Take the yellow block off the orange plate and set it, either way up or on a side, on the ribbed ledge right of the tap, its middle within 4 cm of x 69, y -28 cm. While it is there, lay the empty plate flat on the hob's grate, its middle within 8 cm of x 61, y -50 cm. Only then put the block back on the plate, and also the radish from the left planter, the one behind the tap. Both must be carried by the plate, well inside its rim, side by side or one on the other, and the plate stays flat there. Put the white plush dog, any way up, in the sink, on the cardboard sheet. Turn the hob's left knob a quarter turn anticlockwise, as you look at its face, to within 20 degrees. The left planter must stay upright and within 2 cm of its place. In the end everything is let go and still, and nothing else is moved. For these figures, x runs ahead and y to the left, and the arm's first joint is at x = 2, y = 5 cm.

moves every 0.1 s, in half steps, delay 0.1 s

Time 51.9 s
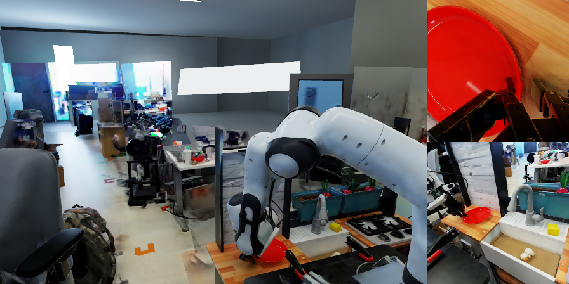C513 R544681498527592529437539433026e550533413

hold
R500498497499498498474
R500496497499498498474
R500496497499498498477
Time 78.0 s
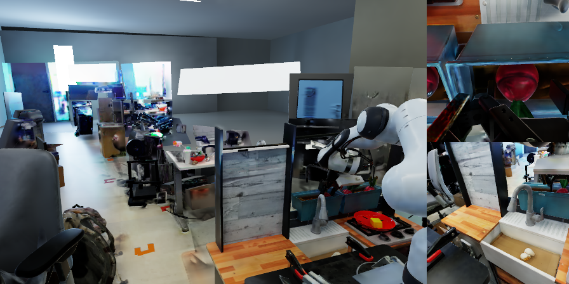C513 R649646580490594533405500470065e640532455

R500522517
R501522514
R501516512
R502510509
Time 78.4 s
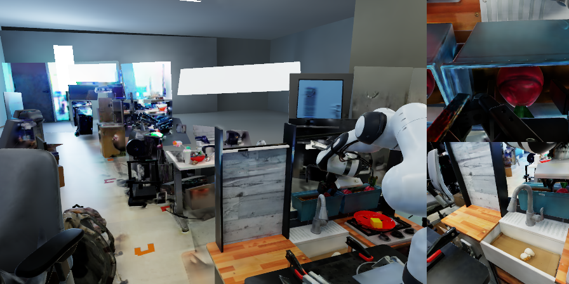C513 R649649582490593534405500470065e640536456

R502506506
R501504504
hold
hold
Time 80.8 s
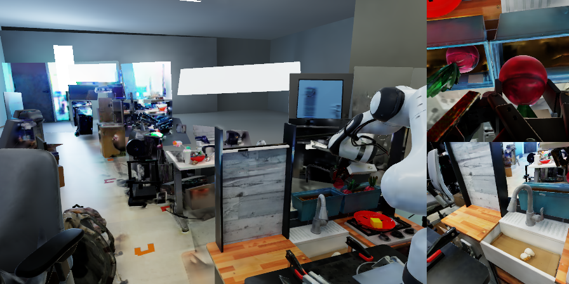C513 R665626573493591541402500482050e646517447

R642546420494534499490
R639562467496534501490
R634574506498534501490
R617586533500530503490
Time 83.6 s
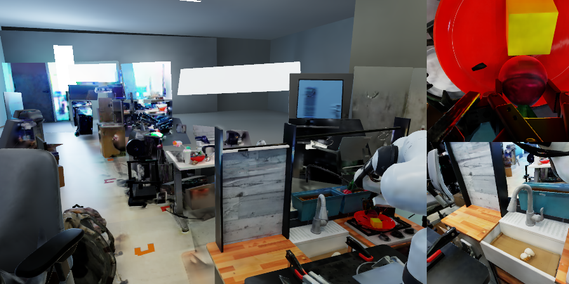C513 R707668571505594535401500514057e656562452

R497498500500498500515
R497498500500498500506
hold
hold
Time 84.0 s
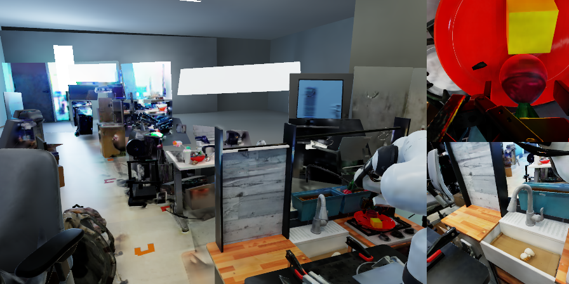C513 R707668571505593535401500514072e656562452

hold
R497486492
R496472488
R496446478
R495422466
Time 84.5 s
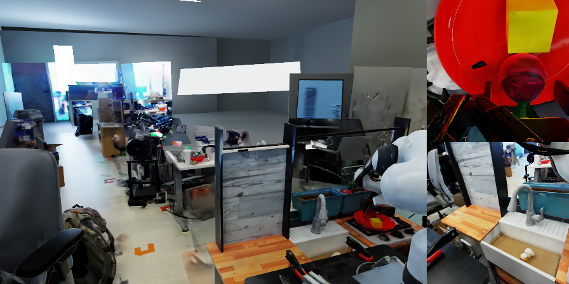C513 R707667571505593535401500513072e656560452

R492392452
R488370437
R486374431
R481386427
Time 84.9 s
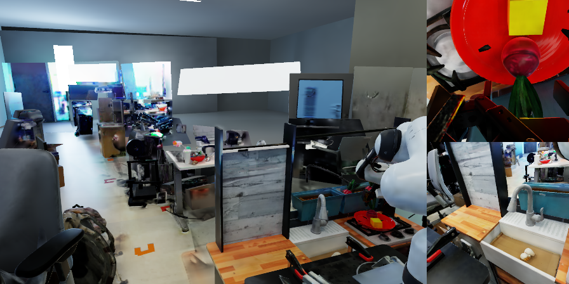C513 R708652569506593536401501514072e656544451

R479414434
R477438442
R480464455
R481482467
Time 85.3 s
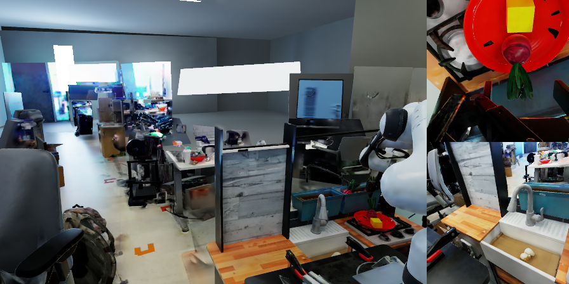C513 R707641564505594535401500514072e656530449

R485490476
R489492481
R491490487
R490488490
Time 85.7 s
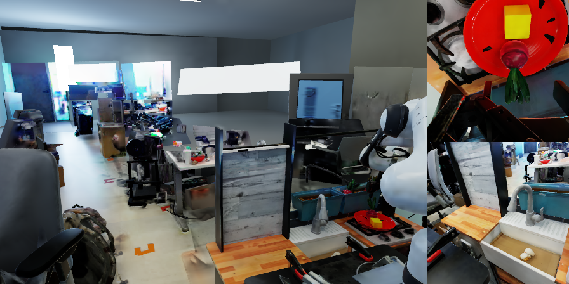C513 R706641562505594534401500514072e655527448

R489490488
R489494488
R493500490
R498504494
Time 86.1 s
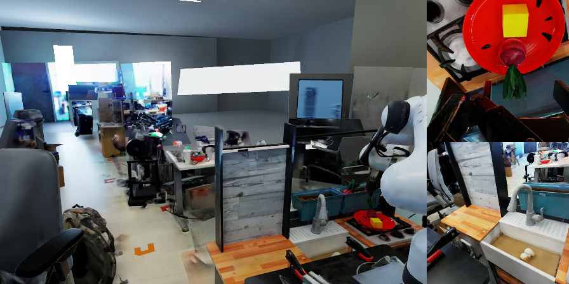C513 R705639561505593535401500513072e655524447

R500506497
R501506502
R502504503
R502502506
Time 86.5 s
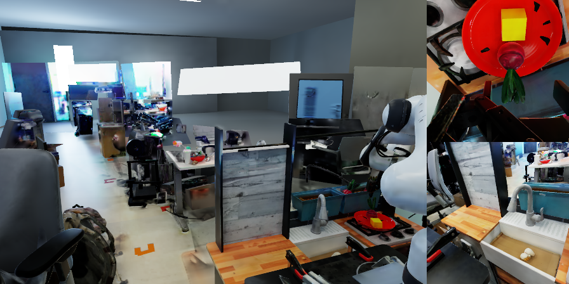C513 R705640560504594535401500513072e655524447

R504502505
R504502505
R504502505
R504502505
R504502505
R504502505
R504502505
R504502505
R502502503
R502504503
R501504502
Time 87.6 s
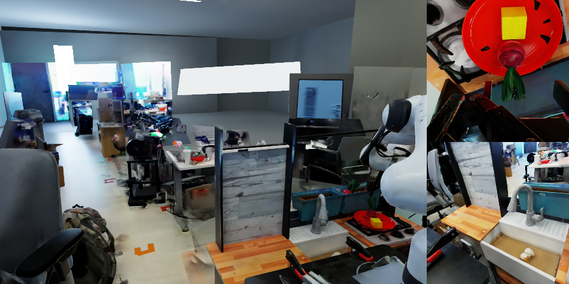C513 R705639560505593535401500513072e655524447

R501504502
hold
hold
hold
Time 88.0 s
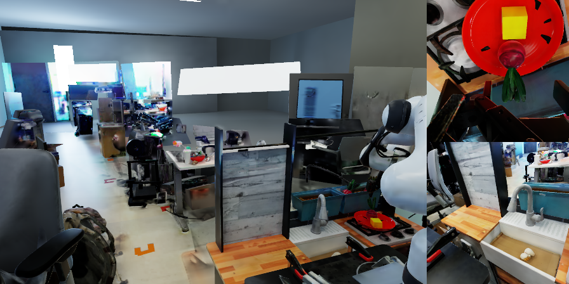C513 R705640561505593535401500513072e655524447

hold
hold
hold
hold
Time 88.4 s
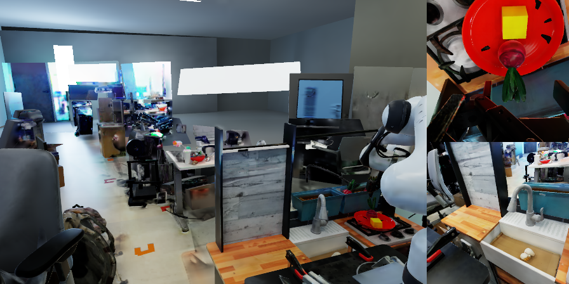C513 R705640561505593536401500513072e655525447

done
